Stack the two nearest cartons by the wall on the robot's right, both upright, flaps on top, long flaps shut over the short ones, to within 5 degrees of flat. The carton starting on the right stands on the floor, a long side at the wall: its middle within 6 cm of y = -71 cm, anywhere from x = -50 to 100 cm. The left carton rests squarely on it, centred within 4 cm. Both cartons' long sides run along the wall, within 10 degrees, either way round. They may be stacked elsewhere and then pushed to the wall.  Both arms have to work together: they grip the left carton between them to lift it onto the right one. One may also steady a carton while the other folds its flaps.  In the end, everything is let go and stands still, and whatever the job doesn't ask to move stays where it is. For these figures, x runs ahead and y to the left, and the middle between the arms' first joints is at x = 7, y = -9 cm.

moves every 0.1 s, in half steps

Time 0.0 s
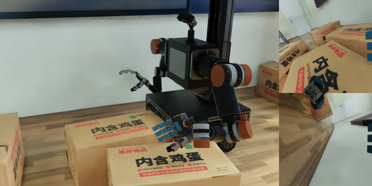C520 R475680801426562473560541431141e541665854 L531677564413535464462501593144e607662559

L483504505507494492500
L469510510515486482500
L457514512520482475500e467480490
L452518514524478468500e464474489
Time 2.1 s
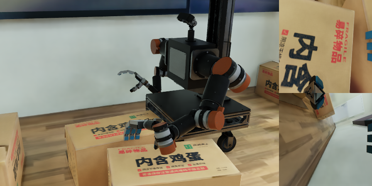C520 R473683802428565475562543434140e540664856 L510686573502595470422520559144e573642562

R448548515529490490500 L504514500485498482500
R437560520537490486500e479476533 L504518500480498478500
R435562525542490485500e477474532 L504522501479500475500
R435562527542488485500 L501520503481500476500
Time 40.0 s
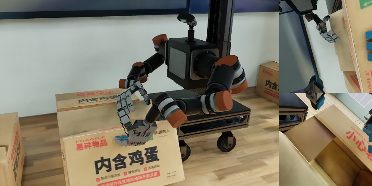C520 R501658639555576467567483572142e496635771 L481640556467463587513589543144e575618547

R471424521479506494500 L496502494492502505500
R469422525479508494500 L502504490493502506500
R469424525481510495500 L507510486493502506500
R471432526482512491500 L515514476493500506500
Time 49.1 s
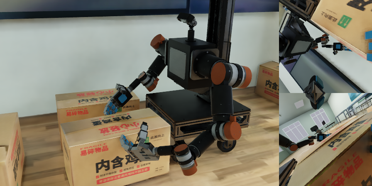C520 R469667678542492410531407523142e506662796 L502670582523457587460578549145e598663566

R502494501 L500492500e505496491
Le507496492
hold
hold
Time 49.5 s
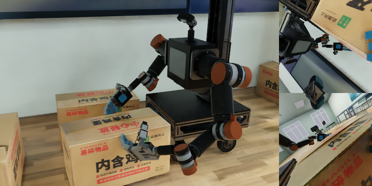C520 R469666678542492410531408523142e506662796 L502669582523457587460578549144e599663565

hold
R500506500 L501508498501498498500
R498514499501500498500 L501514496
R500510500 L501510498
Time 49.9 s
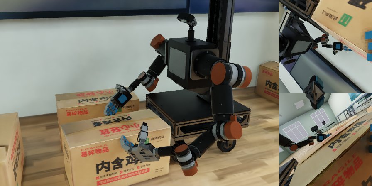C520 R469668678542491410530407523142e506662796 L502671582522457587460578549144e599663565

R499508502 L501508498499498497500
R497512503501500498500e485492507 L502510494
R497512503e483490506 L504512495
R495508502503500499500 L501510496499498497500
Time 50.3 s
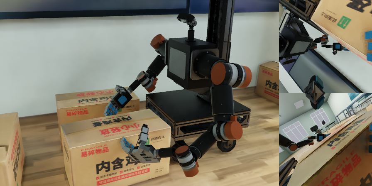C520 R468670679542492410529407522142e504661797 L502673581520457588461579548144e599663565

R495510502 L501510496
R495508502501500498500 L501510496500498500500
R495508502 L501508498
R496506500501500498500 L501508498501498498500
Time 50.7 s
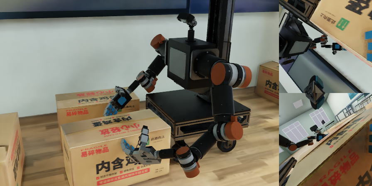C520 R468672679542492410528406521142e504661798 L502675581519457588461579547144e600664566

R497506501 L501506498
R497504501501500498500e487492501 L500506500
R497506501e485490501 L500506500501498498500
R497504501 L501504498
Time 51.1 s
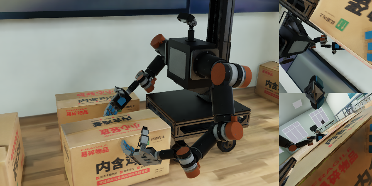C520 R467673679542492409527406521142e502660798 L502676581517456588461579547144e601664566

R498504499503500499500 L501504498
R498504499 L500504500
R498502499 L500504500
R497504501 L501506498500498500500
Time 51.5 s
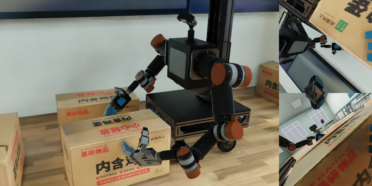C520 R467674679542492409526406520142e502659798 L503677580517456588461579547144e601664566

R497504501501500498500 L501504498
R498504499 L500504500
R498504499 L500504500499500497500
R498504499501500498500e489492502 L500504500
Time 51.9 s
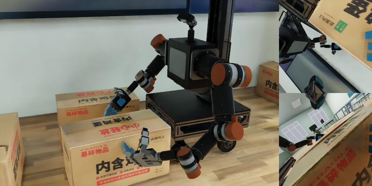C520 R466675679541492409525405520142e502659798 L503678580516457589461580546144e601665566

R497504501e487490501 L500506500
L500504500500498500500
hold
hold
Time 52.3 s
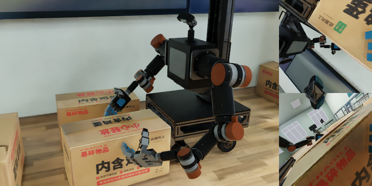C520 R466675679541492409525405519142e500658798 L503679580515457589461580546144e602665567

hold
hold
R492502497 L495502509
R485502494501496498500 L489504519
R491500497 L493502514
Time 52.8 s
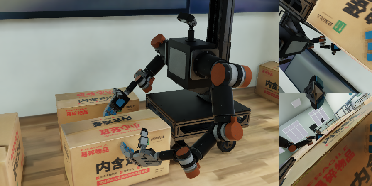C520 R464676679543492410523405519142e499657798 L501679582515457589461580546144e601665568

R494498498 L495500509
R498500493 L494500511
R499500491 L494500511501500503500
R503498492 L497500509
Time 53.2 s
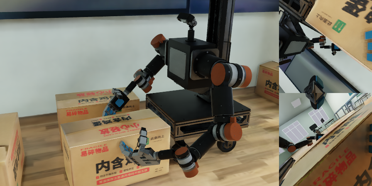C520 R464675678543492410523405519142e499657797 L500679584515457589460580546144e601666569

R504494495499498502500 L496494505
R505492498 L499490502502502501500
R504488500497500503500 L500486500
R506482500 L501482498501502503500
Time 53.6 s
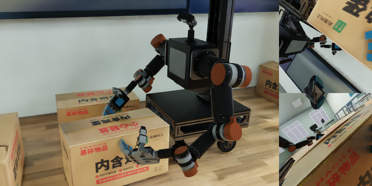C520 R464673677543492410525405520142e499657797 L500677584516456588460579547144e600665569

R508478503498498506500e487492506 L503476499500504504500
R506472502496498505500e486490508 L501472498500504504500
R504482501 L500482500
R504482501499500504500 L500482500501504503500
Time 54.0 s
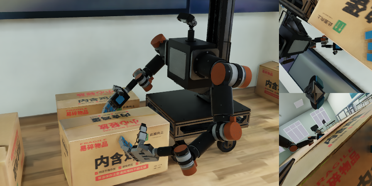C520 R465669678543492410528406522142e497656798 L500673584520456588459578548144e599664567

R505476504498500506500 L500476500501506503500
R504480501 L500480500
R503492499 L500492500
hold
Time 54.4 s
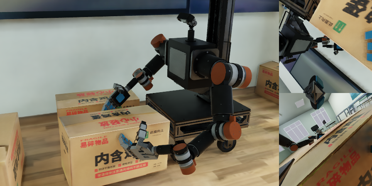C520 R465666679544492410530407522142e497655798 L500670584522456587460577549144e598663566

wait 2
R499488504498498499500 L499490504
R495476507496498499500 L496480505
R493472506494498498500 L496476505501500498500
R495482502 L497484503
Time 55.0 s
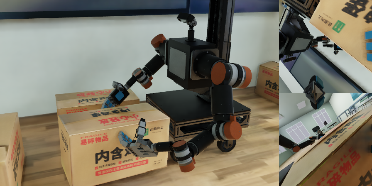C520 R464662680545490411528407525142e495655800 L499666585521455587460577550143e599663565

R494482504497498497500 L499486504499500497500
R495476507 L497478503
R493472506496498499500 L496476505499500497500
R496482505 L497486503
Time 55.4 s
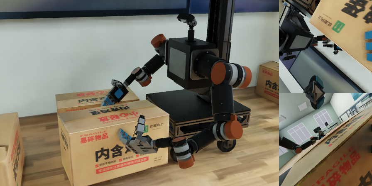C520 R463658681546487412526407527142e493653801 L498662585520455587462578549142e599662564

R496482505496500499500 L499486504
R495476507 L496478505
R495472509496498499500 L495474507
R496480505 L497484503501500498500
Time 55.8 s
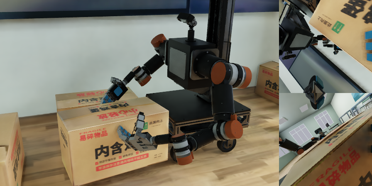C520 R462654683546485412525408529142e492652803 L497657586520455587462578549142e599661563

R496482505 L497484503
R495476507498498499500 L495476507
R495472509 L495474507
R498480506 L496484505
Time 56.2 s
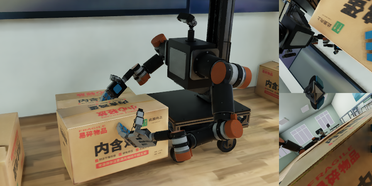C520 R461649684547484413525408530142e490651804 L496653587519454587462578549142e598660562

R498480506498498499500 L496484505500502500500
R495474507e503504503 L496476505
R495472509496498500500e504506500 L493472506
R498482506 L496482505
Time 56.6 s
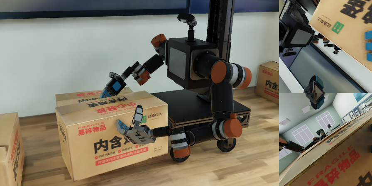C520 R460645686548483414524408532142e490651804 L495648588520454587463578550142e597659561

R498482506 L498482506499502502500
R497474508 L495478507
R495470509498498499500 L493474506
R496480505e505506498 L496482505
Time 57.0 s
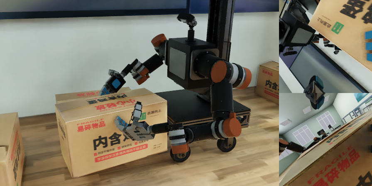C520 R459640687549482414524408532142e489650805 L494644589521454587463578550142e595658560

R496482505e510510495 L496482505502502501500
R497476508496498499500 L495478507
R497474508 L495478507
R497476509 L493478506
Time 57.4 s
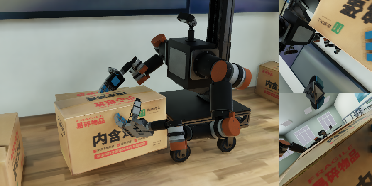C520 R458636689549481415523409534142e489650804 L493639590521454586463578551142e594656559

R496474511497500501500 L493474508
R498484506e510510495 L495484507
R498484506497498501500e511512493 L496486505499502502500
R497478509 L493478506
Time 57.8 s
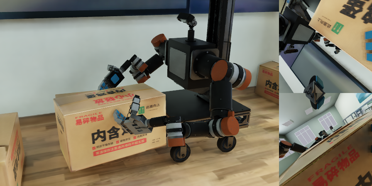C520 R458632691550481416524409535142e489650804 L492635591522454586463577551142e592655559

R497484508 L496486505
R495484507 L495486507502502501500
R495478509497500501500e504504495 L493478508
R498484506e512510492 L494484504
